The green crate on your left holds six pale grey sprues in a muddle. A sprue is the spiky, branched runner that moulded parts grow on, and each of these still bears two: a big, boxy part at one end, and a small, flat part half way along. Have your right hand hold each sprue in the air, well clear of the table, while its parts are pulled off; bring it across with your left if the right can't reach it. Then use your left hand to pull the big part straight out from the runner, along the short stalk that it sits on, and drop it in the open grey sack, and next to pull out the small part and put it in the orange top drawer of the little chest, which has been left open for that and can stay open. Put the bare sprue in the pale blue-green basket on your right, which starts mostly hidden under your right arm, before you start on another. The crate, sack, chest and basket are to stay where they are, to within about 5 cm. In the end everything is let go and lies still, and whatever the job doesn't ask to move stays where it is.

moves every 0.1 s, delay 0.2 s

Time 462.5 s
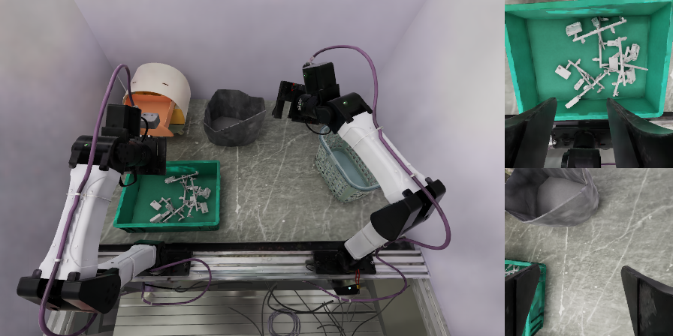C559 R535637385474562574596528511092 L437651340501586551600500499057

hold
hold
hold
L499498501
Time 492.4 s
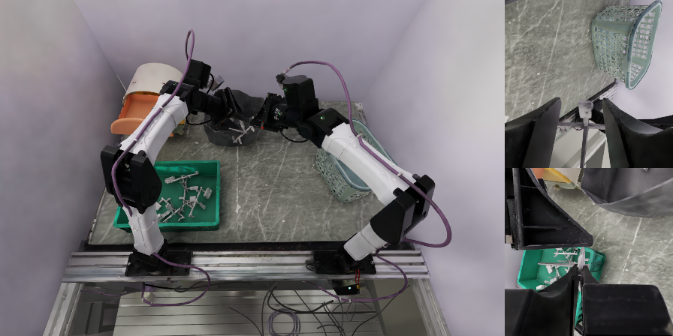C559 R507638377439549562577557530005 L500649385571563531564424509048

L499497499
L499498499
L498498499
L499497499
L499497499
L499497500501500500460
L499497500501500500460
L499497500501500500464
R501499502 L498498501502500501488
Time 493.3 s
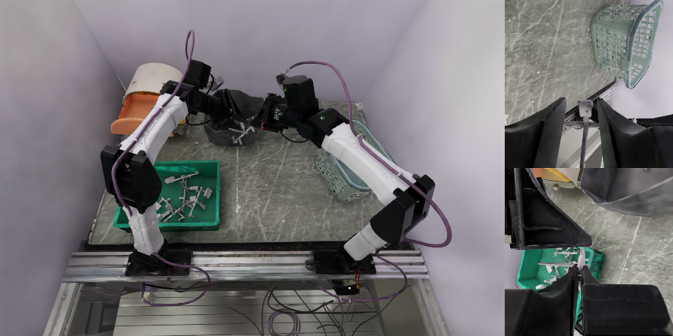C559 R507639377439550561577557530005 L500649384572563530563423510013

R501499501 L498498501502500501488
R501498501 L498498501502500501488
R501498501 L497495504
R501499501 L497492506
R501499501 L496491510
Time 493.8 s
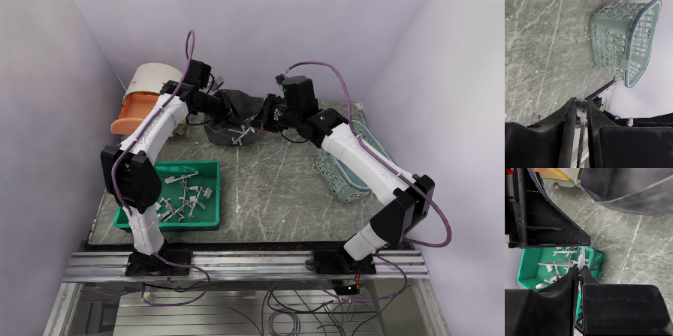C559 R507639377439550561577557530005 L500649384572563530564423510013

R502501501 L498493513
R503505499 L497499518500502500490
R504508497497500497495 L495504523500502501490
R511512492495499493495 L482508531504499506490
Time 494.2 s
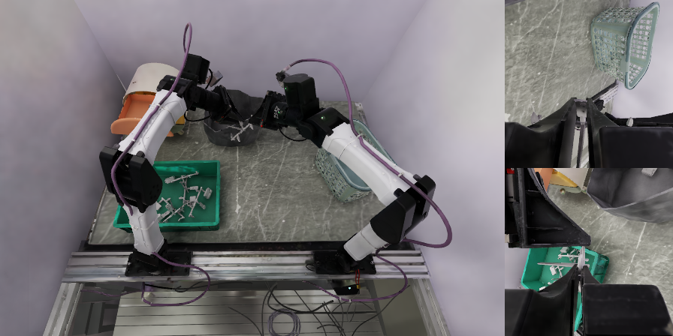C559 R506636378437546563575558532005 L499646386570564532565425508013

R518515487493497489495 L468512538509495512490
R537515480491495481495 L441513543516489524490
R557516475490494473495 L416515549523484534490
R585512475489496465495 L387517550526478546490
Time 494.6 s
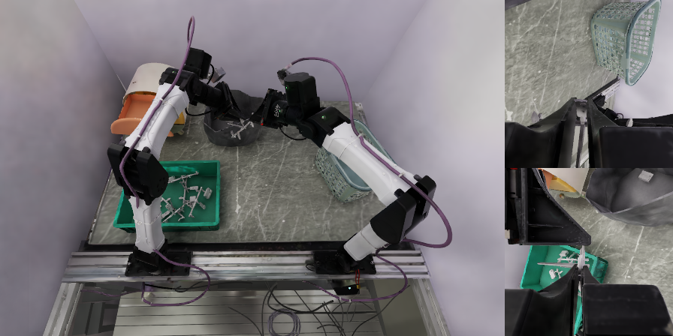C559 R507634378438545564575557533005 L500644387570565528567426505013

R598496480493497465495 L380510535523479549490
R599479481498495466495 L390495516519484549490
R598476480499494466495 L397485509515486548490
R596483483498494466495 L399487511511488545490
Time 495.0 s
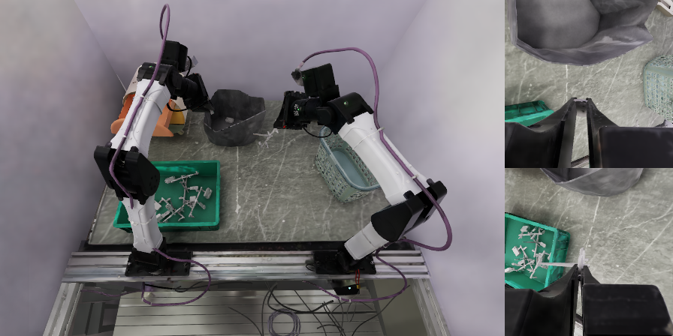C559 R529636375454567558589537528005 L470647400535576555588454507013

R594489487497494466495 L399492514507488541490
R591501495496494467495 L401495514504491534490
R590511500495493469495 L405495512502493528490
R590518502495494471495 L410499517502495520490
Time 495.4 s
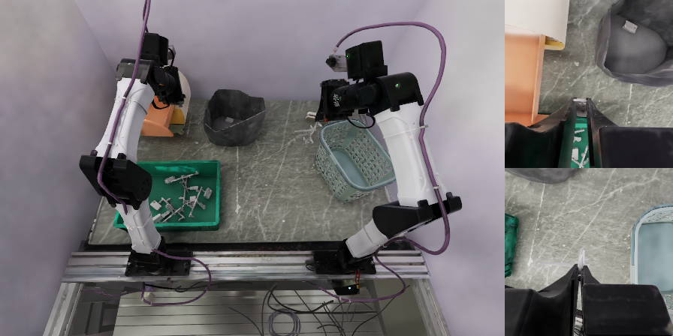C559 R558626372474575561595510528005 L444642402500575566599489513013

R591517503498494473495 L412505522502495515490
R587520505499495476495 L426519530503496510490
R583523505500496479495 L438531538504496507490
R567529507502497484495 L462546535502499504490
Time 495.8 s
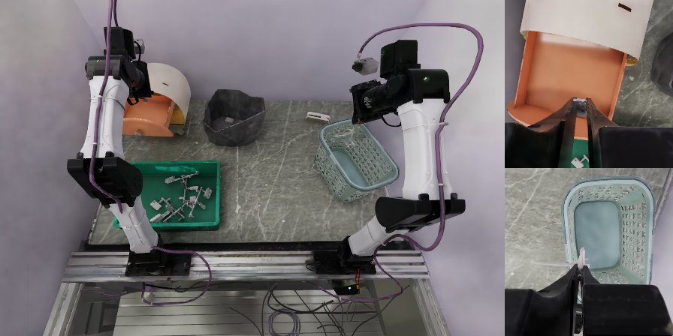C559 R590632372497583555595485527005 L412639404479571567597508522013

R553535509503498488495 L478557531500500502490
R531551510502497492495 L491558523498501501490
R517561513500497496495 L495552518498501500490
R507567513500497498495 L497537515
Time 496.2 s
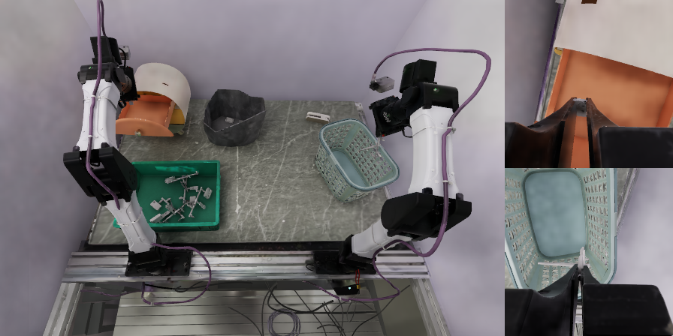C559 R607644371507586550594477526005 L403650408475571565596511525013

R505567513500498499495 L497528512500501500490
R503559511502498499495 L498519511
R503552510504498499495 L498514511
R502542508504498499495 L499514510
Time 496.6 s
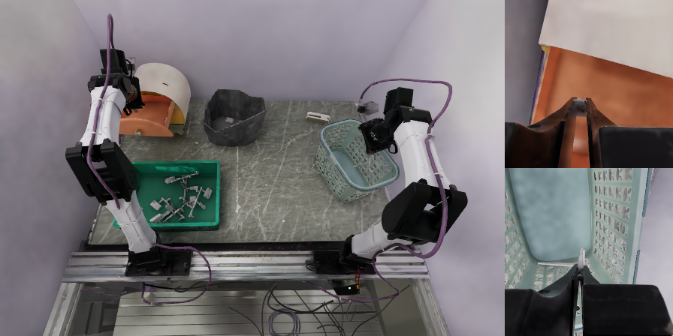C559 R609667370506590542593479530005 L403658409475573564596512524013

R502536506503498499495 L499515509
R501526505502498499495 L499515509
R501522503 L498515508
R501515503 L499515507
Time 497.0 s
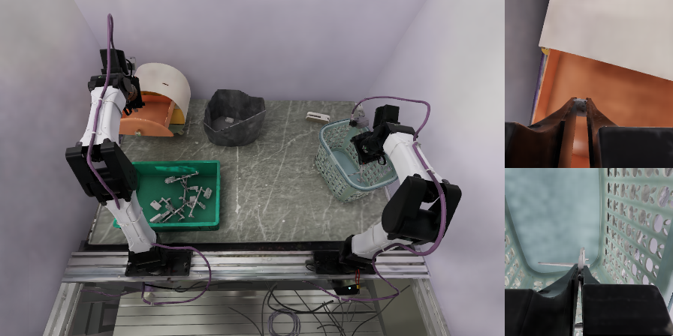C559 R609682369506591541593480531005 L403658410475572565596512524013

R501511502 L499513505
R501506503 L500509503
R501506502 L500503501
R501506501
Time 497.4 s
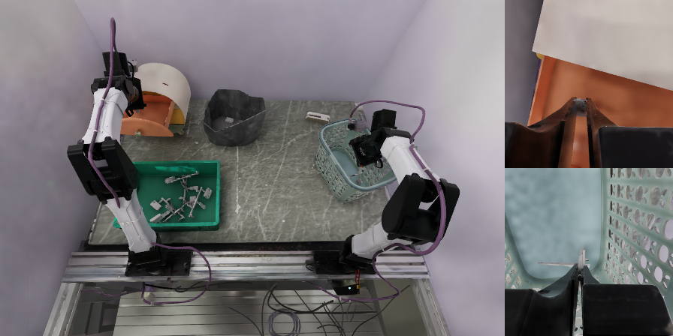C559 R609684369506591542593479530005 L403662412476573564597512523013

R500506500 L500498500
R500504500 L500498499
R500503500 L500498499
R500502500 L500498499
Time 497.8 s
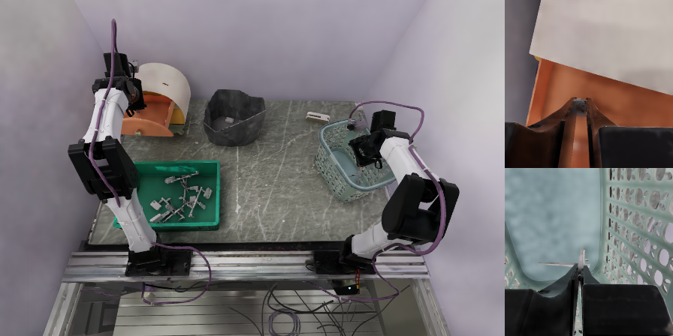C559 R609685370507590543592478531005 L403662412476573564597512523013

L500498499
hold
L500498499
hold
L500498499
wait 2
R500500499499500500533 L500498499500500500534
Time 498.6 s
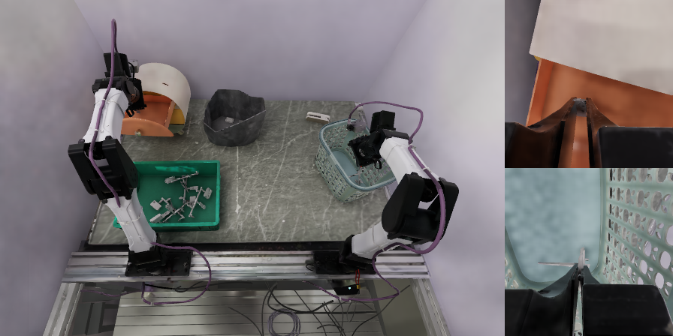C559 R609686370507590543592478532005 L403662412476573564597512523013

R500500499499500500533 L500498499500500500534
R500500499499500500529 L500499499500500500530
hold
hold
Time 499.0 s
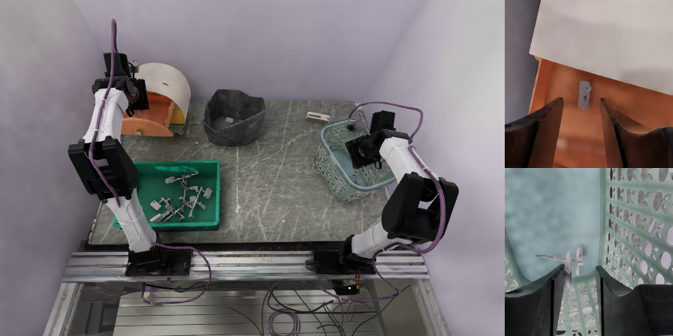C559 R609686370506590542592478532036 L403662412476573564597512523044

hold
hold
R499486498499500501500 L502488493498500500500
R499473495498500501500 L503477486496500499500
